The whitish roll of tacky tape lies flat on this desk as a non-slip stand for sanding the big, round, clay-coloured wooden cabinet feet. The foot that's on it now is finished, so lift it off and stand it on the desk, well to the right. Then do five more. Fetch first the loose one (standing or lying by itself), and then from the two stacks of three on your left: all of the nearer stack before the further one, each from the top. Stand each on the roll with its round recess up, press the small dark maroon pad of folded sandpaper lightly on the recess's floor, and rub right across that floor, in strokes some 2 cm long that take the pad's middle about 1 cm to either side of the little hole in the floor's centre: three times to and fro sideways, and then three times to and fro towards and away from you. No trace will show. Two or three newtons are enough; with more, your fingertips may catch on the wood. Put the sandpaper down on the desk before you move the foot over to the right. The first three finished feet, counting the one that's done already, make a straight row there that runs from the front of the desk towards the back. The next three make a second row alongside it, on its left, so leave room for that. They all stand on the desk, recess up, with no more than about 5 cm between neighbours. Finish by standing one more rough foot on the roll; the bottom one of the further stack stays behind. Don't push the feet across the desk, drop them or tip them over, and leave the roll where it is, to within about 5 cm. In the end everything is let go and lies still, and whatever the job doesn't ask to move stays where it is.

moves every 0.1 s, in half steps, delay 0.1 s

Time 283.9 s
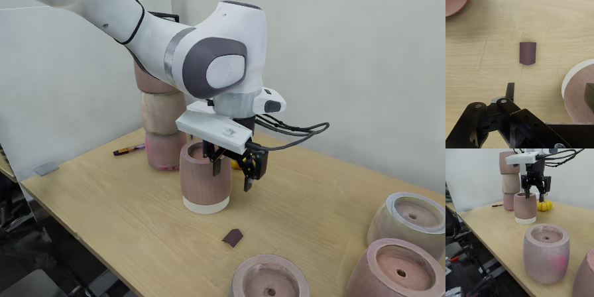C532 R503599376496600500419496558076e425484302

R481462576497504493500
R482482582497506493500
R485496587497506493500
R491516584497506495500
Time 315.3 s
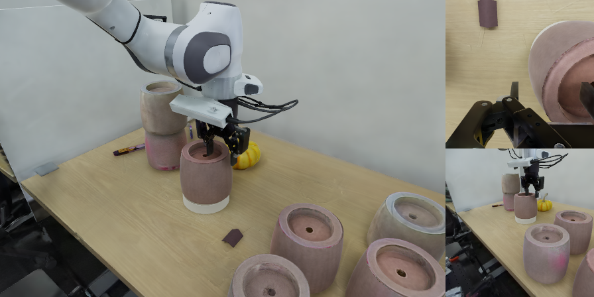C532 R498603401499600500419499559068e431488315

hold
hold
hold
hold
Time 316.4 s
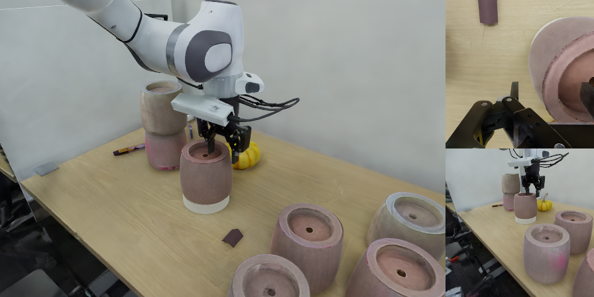C532 R499601402500600501419499559068e431488315

R500428449
R503440421498500502500
R504464399
R504484387496500501500
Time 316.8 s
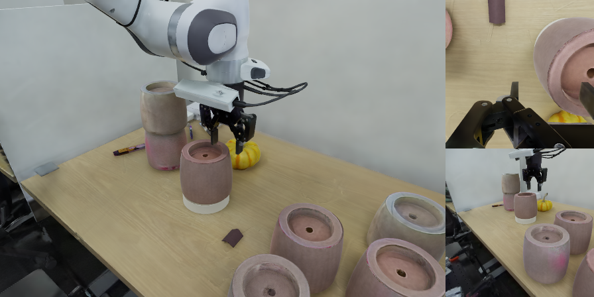C532 R501593399500600501419499559068e429487312

R501504382
R499514384496500501500
R497530391
R497542402498500500500
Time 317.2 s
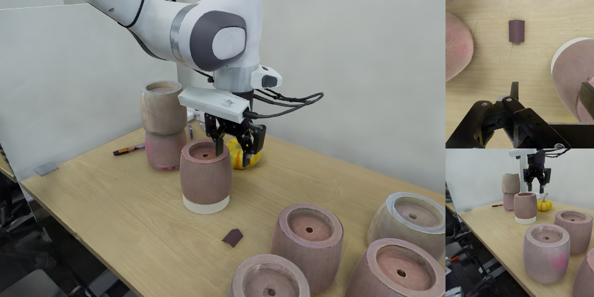C532 R504594387498600499419499559068e428485307

R498558418
R495568432498500498500
R494576450
R493584462498500500500
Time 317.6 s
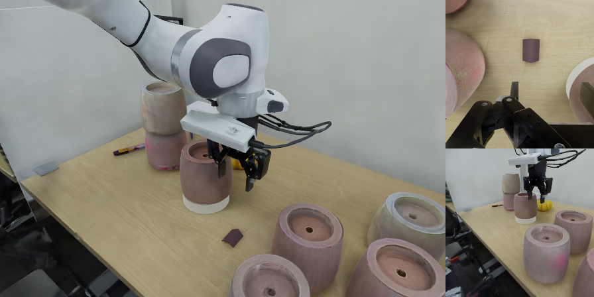C532 R505603376496600498420498559068e428485305

R495592475
R499598484496500499500
R500600488
R500600492
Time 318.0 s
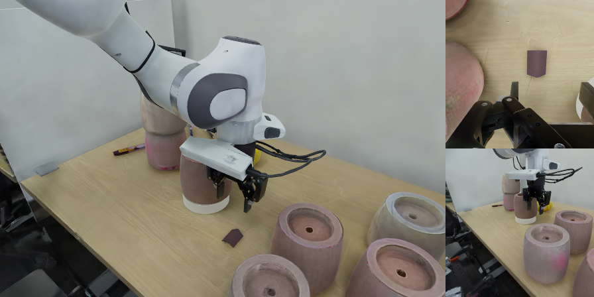C532 R505615373497600497419499559068e431486308

R497572493
R495564493500500502500
R493552495
R495548497
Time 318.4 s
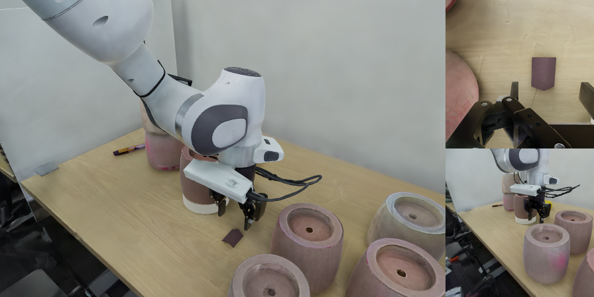C532 R505627372496600495420500560068e436489314

R495536497
R495534497
R494530499
R494526499
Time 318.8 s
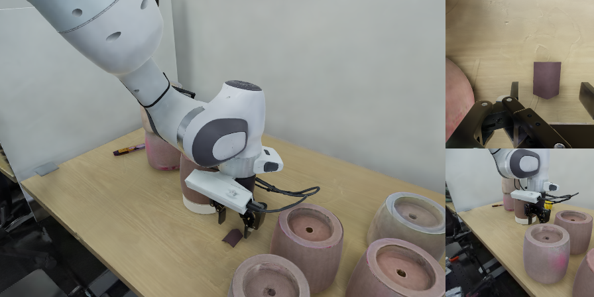C532 R505633372496600495420500560068e439491318

R492524498500498500500
R492522498
R492522500
R494522501
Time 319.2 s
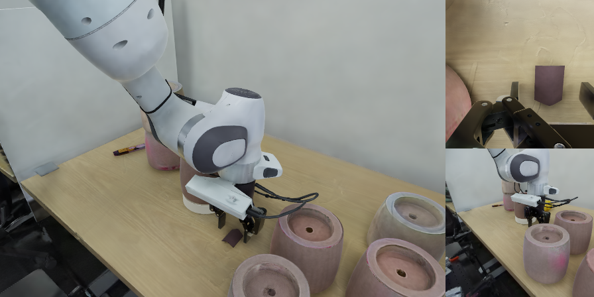C532 R505637371496600494420500559068e440493319

R496520501
R496514501
R495508503
R495502503
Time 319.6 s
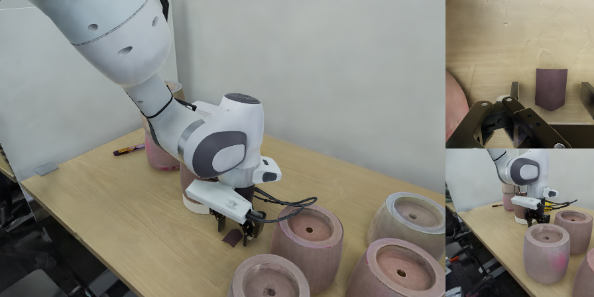C532 R505639371496600494419500559068e441493321

R495500503
R495500503
R493500503
R496500501
R496500499
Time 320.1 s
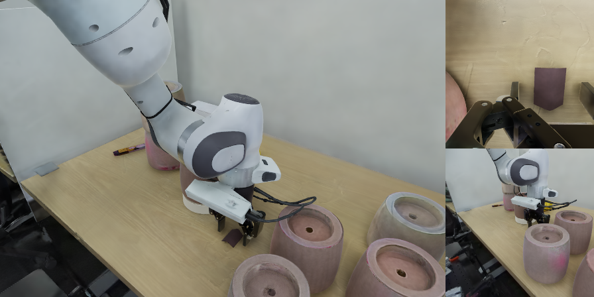C532 R505639372496600494419500559068e441494321

R497500495
R497500495
R497500495
R496500497
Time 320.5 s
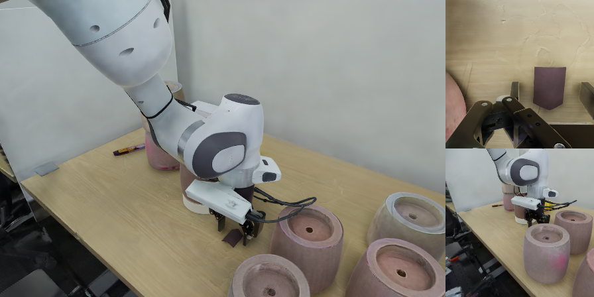C532 R505639372496600495419500559068e442494321

R496500497
R496498499
hold
hold
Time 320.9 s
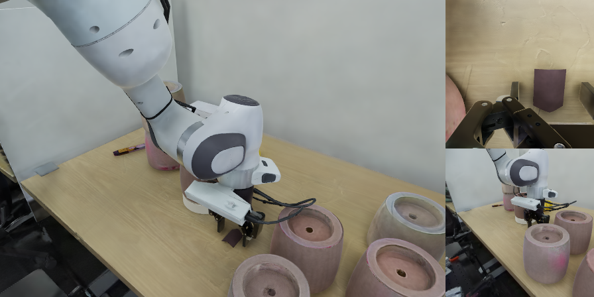C532 R505640372496600495419500559068e442494321

hold
hold
hold
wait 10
R498500500500500500484
